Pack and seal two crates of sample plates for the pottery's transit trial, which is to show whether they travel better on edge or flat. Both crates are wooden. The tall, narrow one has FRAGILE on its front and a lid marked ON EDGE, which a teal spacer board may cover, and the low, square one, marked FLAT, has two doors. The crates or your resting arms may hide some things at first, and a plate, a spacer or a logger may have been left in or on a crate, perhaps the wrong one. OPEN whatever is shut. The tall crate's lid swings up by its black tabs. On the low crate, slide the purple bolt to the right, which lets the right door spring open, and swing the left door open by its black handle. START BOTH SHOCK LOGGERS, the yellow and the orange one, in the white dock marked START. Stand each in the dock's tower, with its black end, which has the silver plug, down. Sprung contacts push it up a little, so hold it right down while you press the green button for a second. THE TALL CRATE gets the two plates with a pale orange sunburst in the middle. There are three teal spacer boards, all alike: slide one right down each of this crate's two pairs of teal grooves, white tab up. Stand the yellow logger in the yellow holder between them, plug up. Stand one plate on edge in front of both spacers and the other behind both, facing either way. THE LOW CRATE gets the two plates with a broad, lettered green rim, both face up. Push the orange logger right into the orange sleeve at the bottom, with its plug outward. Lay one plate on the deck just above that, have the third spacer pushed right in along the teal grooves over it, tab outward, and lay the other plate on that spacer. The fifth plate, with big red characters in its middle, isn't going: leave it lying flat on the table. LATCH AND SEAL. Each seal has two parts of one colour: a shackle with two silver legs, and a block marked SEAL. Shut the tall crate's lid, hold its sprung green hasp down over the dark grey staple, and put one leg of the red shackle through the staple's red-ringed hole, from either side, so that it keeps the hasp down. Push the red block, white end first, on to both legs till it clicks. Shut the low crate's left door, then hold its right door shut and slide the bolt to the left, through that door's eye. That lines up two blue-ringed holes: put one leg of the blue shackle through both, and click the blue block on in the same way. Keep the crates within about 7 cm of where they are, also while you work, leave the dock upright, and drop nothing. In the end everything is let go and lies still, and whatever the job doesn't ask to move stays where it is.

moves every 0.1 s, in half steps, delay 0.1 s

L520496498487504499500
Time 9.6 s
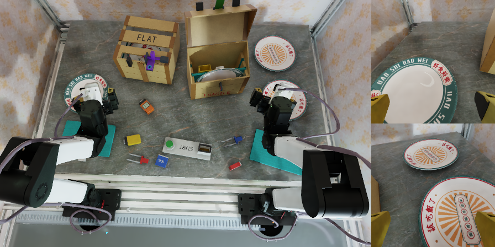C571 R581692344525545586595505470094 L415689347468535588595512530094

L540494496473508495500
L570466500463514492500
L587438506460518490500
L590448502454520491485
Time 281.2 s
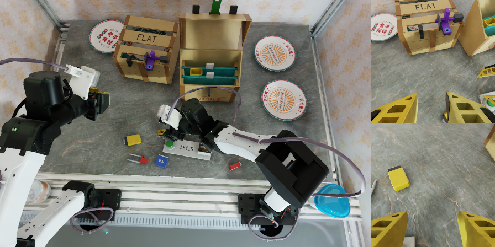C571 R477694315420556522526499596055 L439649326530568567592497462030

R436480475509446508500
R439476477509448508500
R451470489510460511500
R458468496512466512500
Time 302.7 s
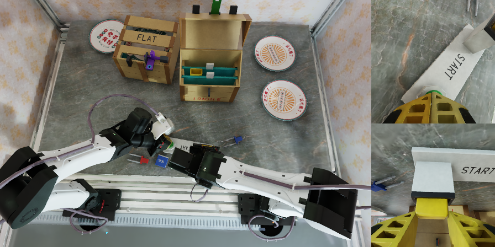C571 R517693293511583555401503516033 L486702302566574512550470418000

R506522494 L490516489494500506500
R506522494 L490520489494500506500
R506522494 L490520489494500506500
R506522494 L490520489496500507500
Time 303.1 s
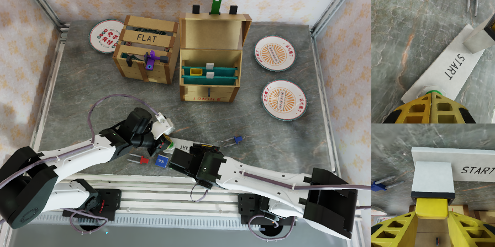C571 R517693293511582556401502516033 L486702302566574512549470419000

R506522494 L490520489496500507500
R506522494 L490520489496500507500
R506522494 L490520489495500509500
R506522494 L490520489495500509500
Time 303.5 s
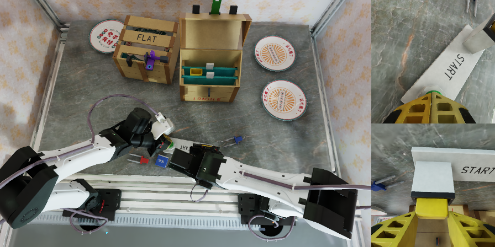C571 R517693293511582556401502516033 L486702302566574512549469418000

R510492495495500497490 L490520489495500509500
R515462495496500495490 L490518489495500509500
R515454495 L490520489495500509500
R515426495 L490520489495500509500
R516406496 L490518489495500509500
R516416496 L490520489495500509500
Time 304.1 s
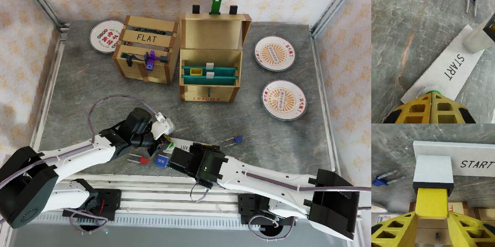C571 R517688293511582555401503516033 L486702302566574512549469418000

R509416496492504514490 L490520489495500509500
R500416496487508529490 L490518489495500509500
R497428501484512542490 L490518489495500509500
R496444502485514549490 L489518491495500509500
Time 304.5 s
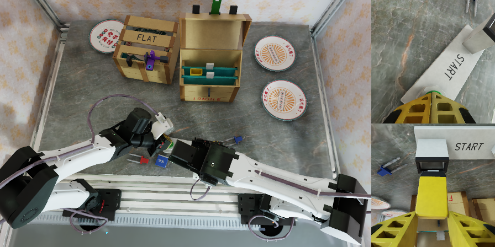C571 R517678294507585553402496519033 L486702302567574512549469418000

R498464503485514549490 L489488491495500509500
R492474505487512548490 L489458491496500507500
R486482503490508543490 L489446491496500507500
R482478503492506544490 L501418503499494497500
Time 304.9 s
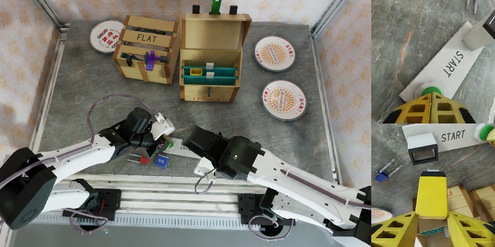C571 R519673296495588547407479529033 L485702300564576510550468419000

R479472508494506548490 L515396521505488484500
R480466509497508547490 L527386533507486476500
R480460514499508553490 L536384541507478462500
R479456515500508558490 L542392542503472453500
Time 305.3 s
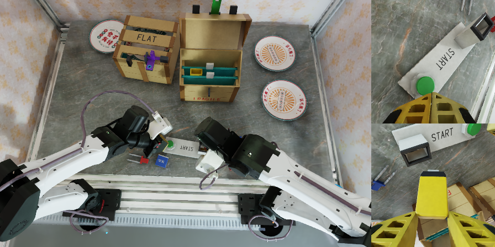C571 R520672297484588545413466535033 L484695299564577509553465423000

R480452521501508564490 L549392534501470444514
R478446522505506566490 L557390530501470440506
R475442522508502568490 L557386534502468438512
R472438523512500570490 L556378543505466438506
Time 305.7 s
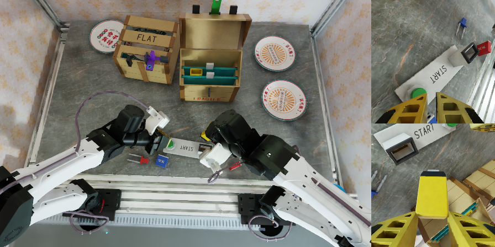C571 R523669301466582547428446542033 L486689303573566517559451436008

R471432525515498572490 L557370541506466436519
R470426526519494572490 L553364539507466434513
R472418527525492571490 L551370540506464436516
R473414526529490571490 L547376542505464438510
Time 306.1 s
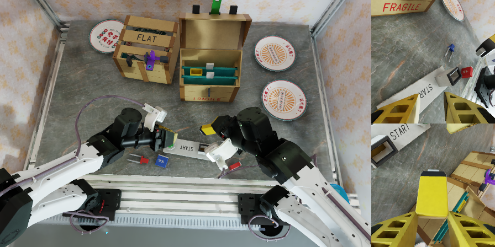C571 R524668304451571551444430544033 L491683305581554525558437448028

R475406527535486570490 L544376543505462438517
R477402526539484568490 L542376542505462438512
R480394525545482565490 L539378540503462437513
R481390524552480561490 L537376539503462437507
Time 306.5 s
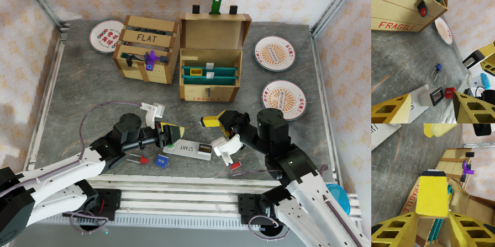C571 R526664308436551557466414538033 L495677308584540536552424461048

R485390521557478557490 L536362541505460433500
R489390522561476553490 L537346543508460428500
R486400512553478539490 L527360537511468439500
R489400507557476534490 L525358536509468438500
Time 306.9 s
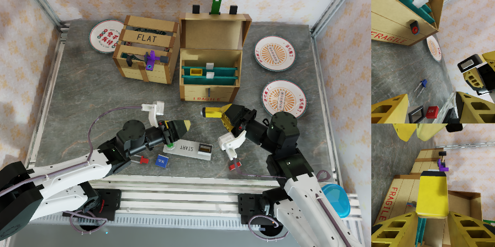C571 R527660313426526562485404523033 L499671311584527548543414472052

R493398503561474530490 L524352533509468435500
R503412511562476525490 L530348532506466431500
R501424503552480518490 L523358528510472441500
R500428500553480513490 L518356527508470440500
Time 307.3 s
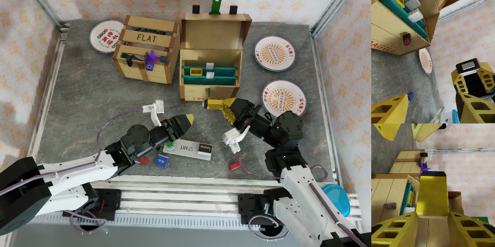C571 R528656318420507560496400506033 L502666313580517558534408481052

R496430491545482511490 L512370523510476448500
R500438500538486507490 L517374518510480448500
R500440500532488505490 L517380515509482450500
R500444504530490504490 L519380511509482450500
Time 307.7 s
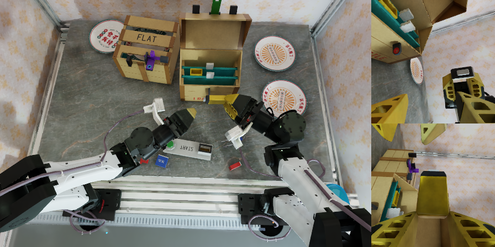C571 R529652320418497557499400493033 L504661315575510566526404485052

R501444505528492503490 L517382510510484452500
R501446503524494503490 L515390507510488457500
R502448501521496503490 L513402501509492461500
R502454501519498504490 L515410495508496463500
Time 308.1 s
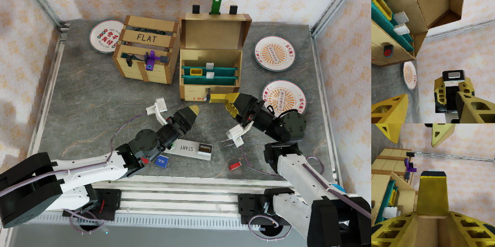C571 R529652321417494555500401490033 L506659316572505569520403487052

R501460503516500505490 L516416493507498465500
R501462503514500504490 L514414497509498466500
R502464501512500503490 L510410499511498467500
R500464500512498503490 L509408501512496468500
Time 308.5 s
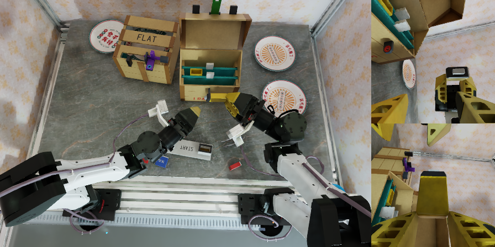C571 R530652321417493555500401488033 L507659315572505569518402489052

R500464500512498503490 L509408501512496468500
R500464500512498503490 L509410501511498469500
R500464500512498503490 L509410501511498469500
R500466500512498503490 L507416500512498472500
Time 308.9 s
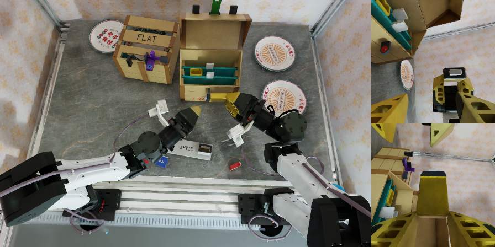C571 R530651321417493555501401488033 L508657315571503570515402489052

R500468500512498503490 L501436498509498477500
R500476500509500501490 L497460498505498487500
R500488500 L496478500502500492500
R498496499 L497486498
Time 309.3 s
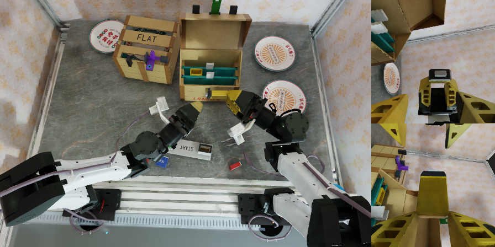C571 R530648322417489555502401484033 L509650316570494571506401485053

L497488498
L498490499
L498496499
hold
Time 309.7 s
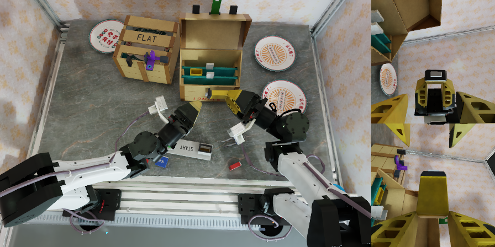C571 R530647321417489555502401483033 L508648315570492571504401485053

hold
R498504499
R498504499
R498504499
R500506500
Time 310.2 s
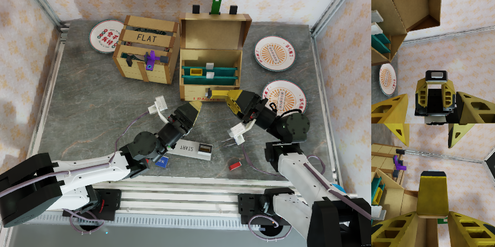C571 R530647321417488555502402482033 L508648315570491571504401485053

R500506500
R500506500 L501504498
R500504500
hold
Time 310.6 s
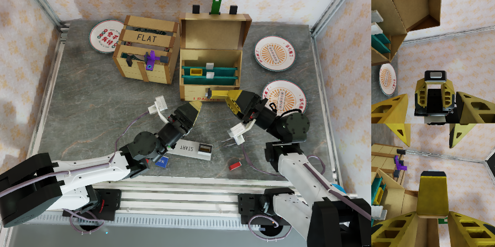C571 R530647321417489555502402483033 L508648315570491571504401485053

hold
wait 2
L512508512503506511500
L522514522505514519500
L531510530505514519500
